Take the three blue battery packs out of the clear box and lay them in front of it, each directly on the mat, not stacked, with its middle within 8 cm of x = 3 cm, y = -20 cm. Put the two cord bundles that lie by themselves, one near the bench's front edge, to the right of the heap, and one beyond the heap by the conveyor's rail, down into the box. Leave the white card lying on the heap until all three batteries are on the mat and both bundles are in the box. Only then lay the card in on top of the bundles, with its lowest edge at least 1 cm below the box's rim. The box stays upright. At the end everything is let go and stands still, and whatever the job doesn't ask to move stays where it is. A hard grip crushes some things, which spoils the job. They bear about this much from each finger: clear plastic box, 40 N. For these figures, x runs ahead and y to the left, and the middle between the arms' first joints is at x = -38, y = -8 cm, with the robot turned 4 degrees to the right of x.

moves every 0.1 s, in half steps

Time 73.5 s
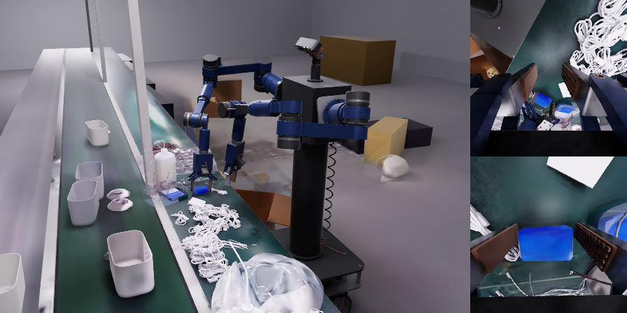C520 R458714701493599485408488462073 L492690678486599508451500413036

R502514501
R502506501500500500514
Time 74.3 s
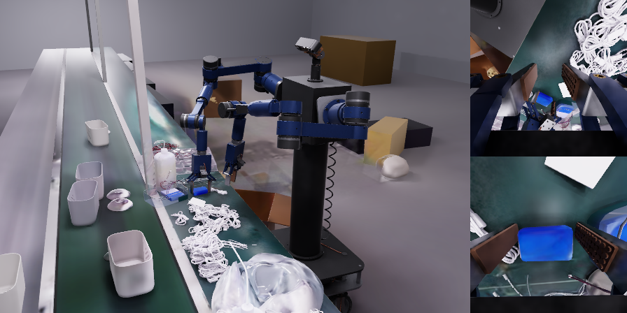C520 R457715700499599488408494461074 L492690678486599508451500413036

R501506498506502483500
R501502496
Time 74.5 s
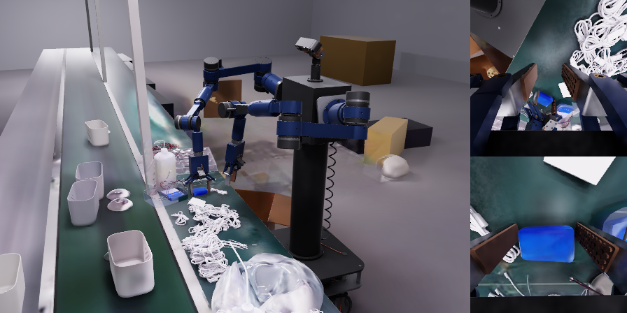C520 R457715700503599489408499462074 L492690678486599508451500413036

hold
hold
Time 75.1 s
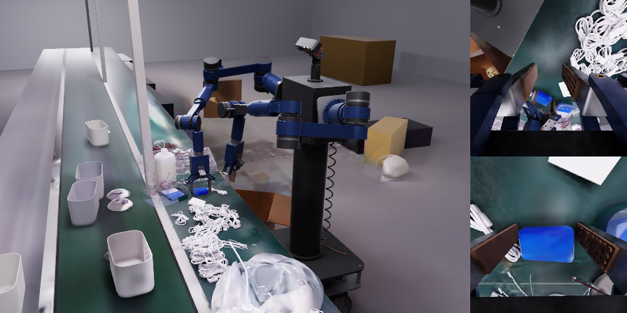C520 R458713701504599490408500462074 L491690679486599508451500413036

R493432497 L486512542
R487412495 L483514549
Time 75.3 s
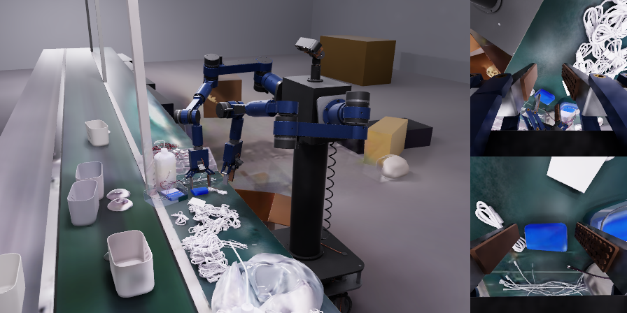C520 R457705700504599490408500462074 L489691684486599508451500413036

R452428475489488500500 L482516559
R419450459481476499500 L480518565
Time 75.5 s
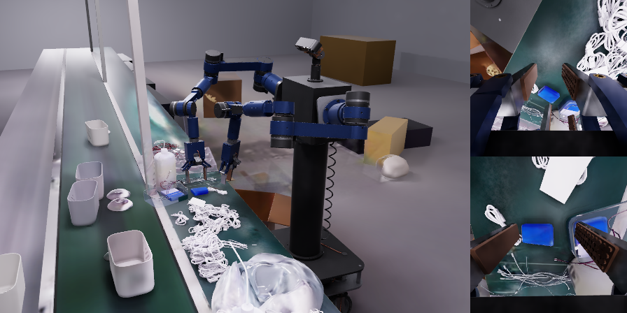C520 R451697697505599485411498454074 L486693690485599508451500413036

R404472455478474496500 L482520566499502502500
R395484450476474495500 L480522563
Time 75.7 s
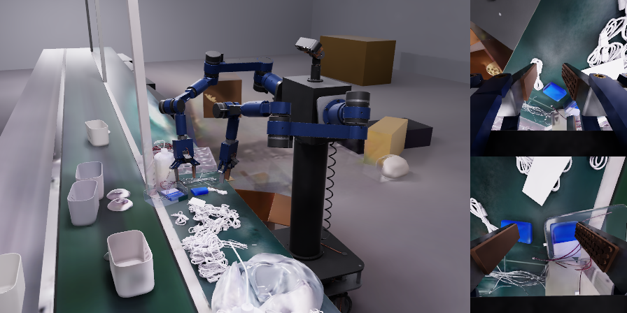C520 R439694691509597477417494445074 L484695697485599508451499413036

R424502463482482497500 L484522560
R457518473488488498500 L485520552
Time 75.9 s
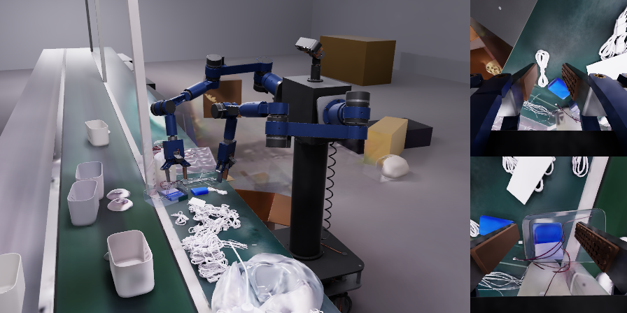C520 R432695688511595472420491440074 L481697703484598507451499413036

R477530487496494499500 L488520543
R500538494 L488522536
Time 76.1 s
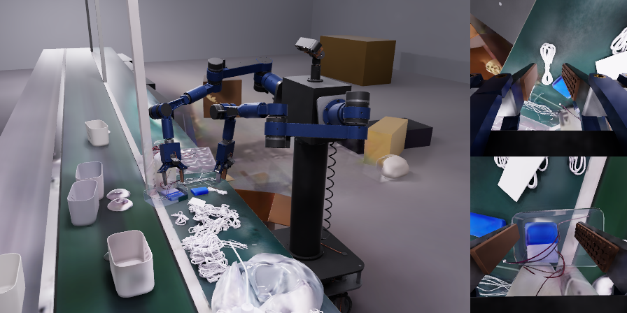C520 R431698687512595471421491439074 L480699707484598508451499413036

R505524498 L490520526
R503506499 L494516521
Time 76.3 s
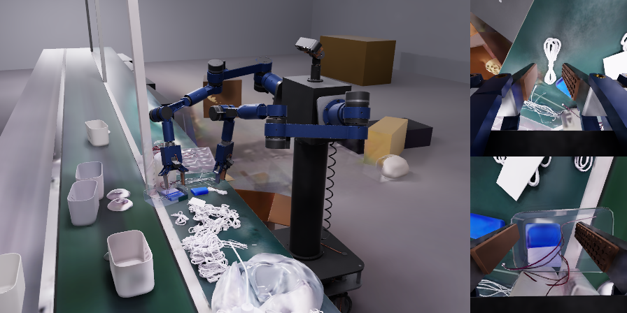C520 R431701687513595471421492439074 L479701710485599508451499413036

L498510512
L500504504
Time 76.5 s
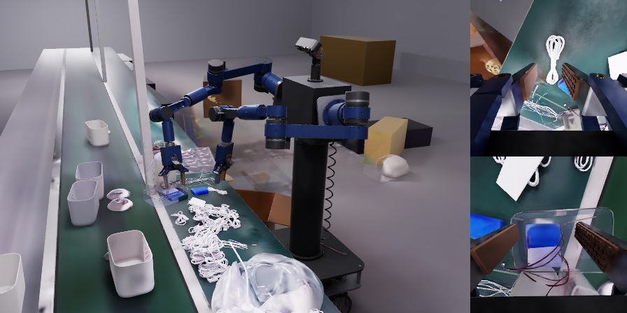C520 R431701687513595471421492439074 L479702711485599508451499413036

hold
hold
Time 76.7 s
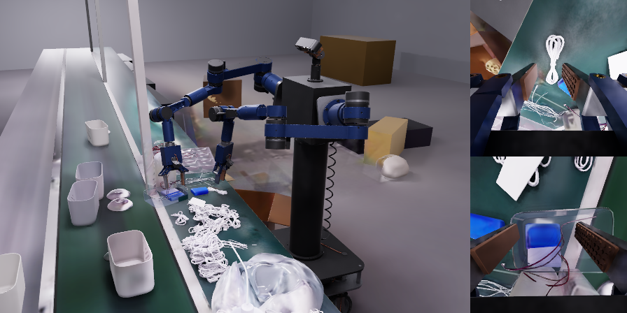C520 R431701687513595471421492439074 L479702711485599508451499413036

hold
R502512501496502499500 L494512498
R504524500494502498500 L490522498503502499500
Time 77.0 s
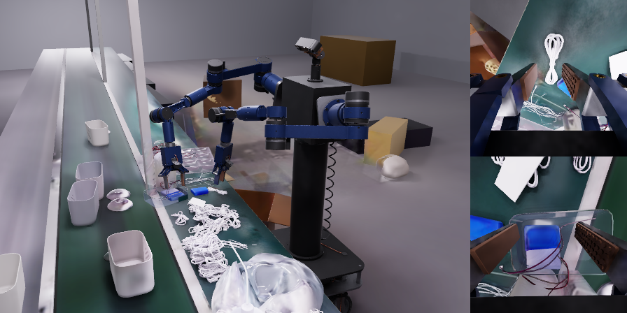C520 R431702686513594469421491440074 L478704710485598508450499413036

R507528505 L489526500
R507524503 L490528498
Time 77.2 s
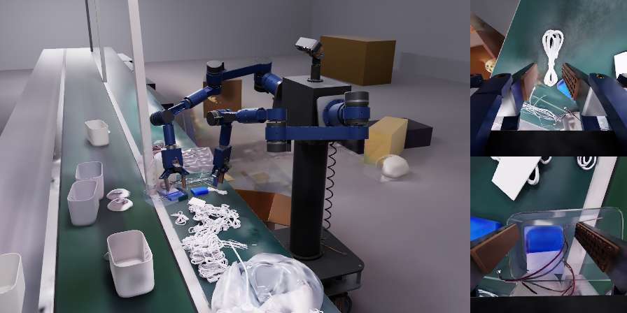C520 R432705686513594469421491440074 L476707710485598509450500413036

R508520501 L494528500
R510520502 L493528502
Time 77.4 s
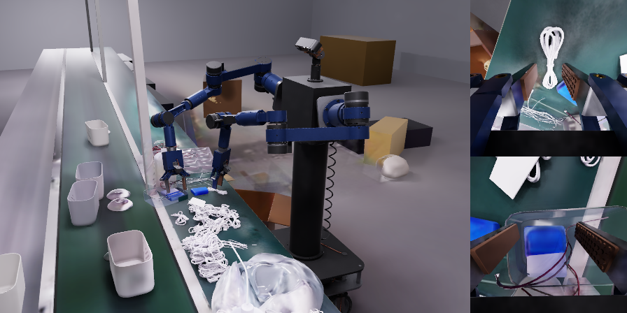C520 R433707686513594468421491440074 L476710710485598509450500413036

R506518500 L496524500
R502516501 L499518502
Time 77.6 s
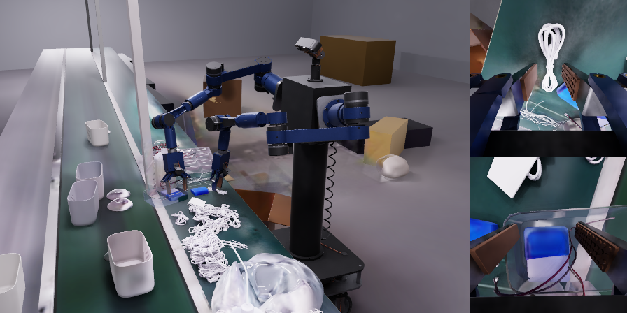C520 R433708686513594468421491440074 L475712711485598509450500413036

R500516500 L500514500
R499518497 L500512500
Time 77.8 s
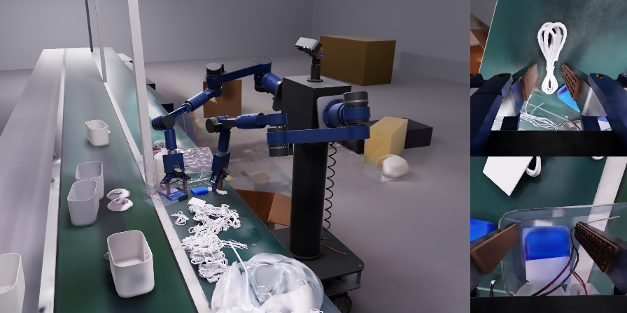C520 R433710686513594469421491440074 L475713711485598509450500413036

R501510498 L500508500
hold
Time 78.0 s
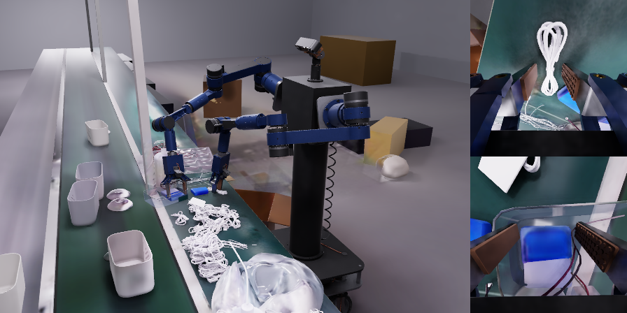C520 R433711686513594469421491440074 L475714711485598509450500413036

hold
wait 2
R496506499499502502500
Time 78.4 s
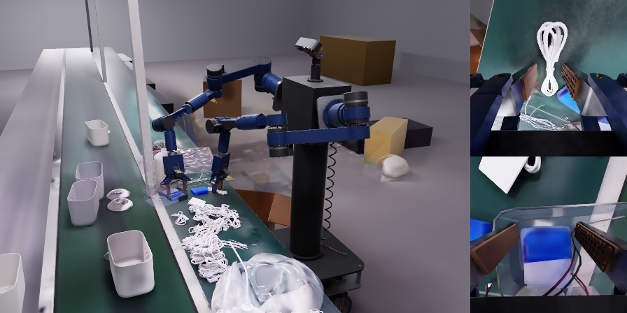C520 R433711686513594468421490440074 L475714711485598509450500413036

R494512498497502503500
R496514499
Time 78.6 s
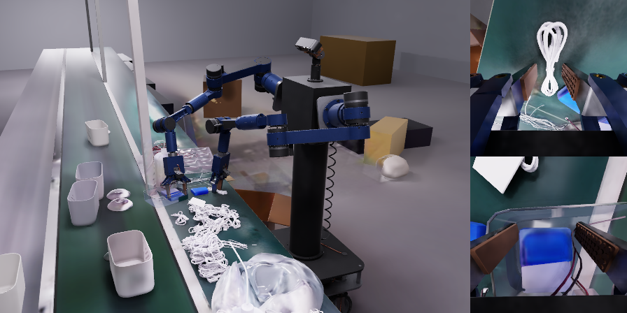C520 R433713686512594467420489441074 L475714711485599509450500413036

R496516499
R498510499502500501495 L500498500500502500495
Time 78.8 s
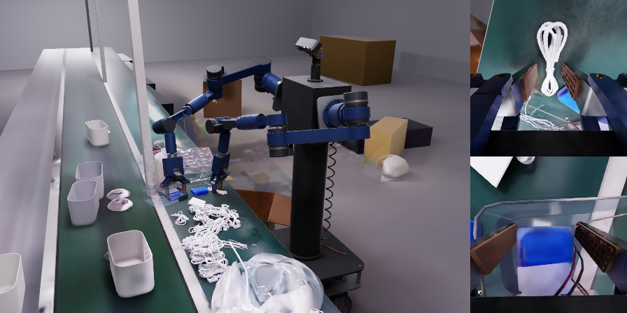C520 R432714685511594467420489441074 L475714711485599509450500414036

R502502501502500501495 L500500500500502500495
R503500499500500500495 L500500500500500500489
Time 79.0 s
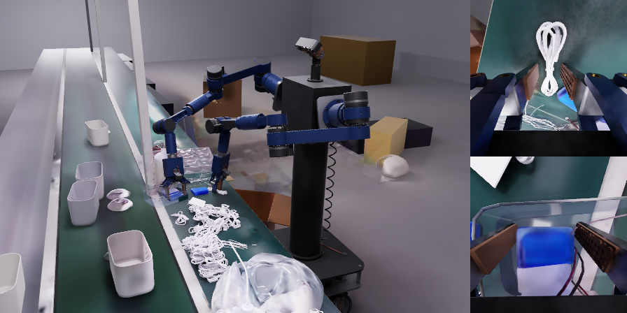C520 R432714685511594468420489441074 L475714710485599509449500414032

R500500500500500500505 L500498500500500500489
L500500500500500500489
